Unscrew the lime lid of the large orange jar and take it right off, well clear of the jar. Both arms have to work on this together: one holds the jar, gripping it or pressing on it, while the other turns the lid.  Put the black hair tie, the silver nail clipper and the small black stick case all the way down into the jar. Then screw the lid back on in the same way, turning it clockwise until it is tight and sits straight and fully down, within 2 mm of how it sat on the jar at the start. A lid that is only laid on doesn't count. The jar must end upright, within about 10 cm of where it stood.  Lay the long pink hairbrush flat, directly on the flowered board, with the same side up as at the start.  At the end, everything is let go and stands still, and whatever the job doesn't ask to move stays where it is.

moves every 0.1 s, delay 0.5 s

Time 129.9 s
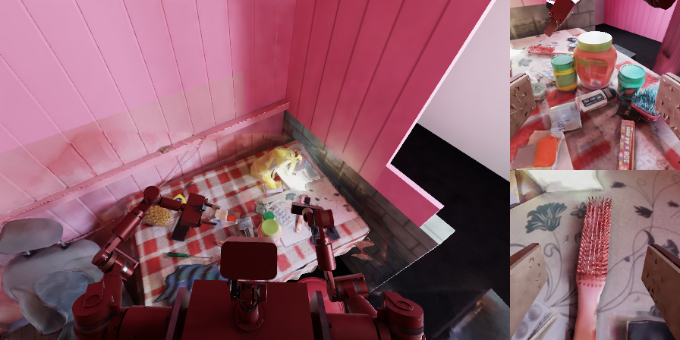C552 R566785418513573567598500480056e579764309 L459760387595531490489501401074e362736330

hold
hold
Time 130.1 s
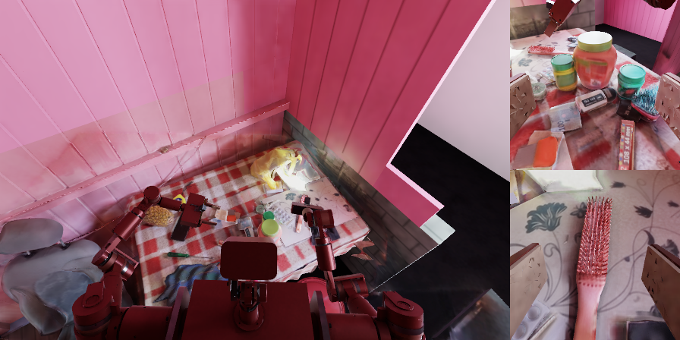C552 R566785418513573567598500480056e579764309 L459760387595531490489501401074e362736330

done
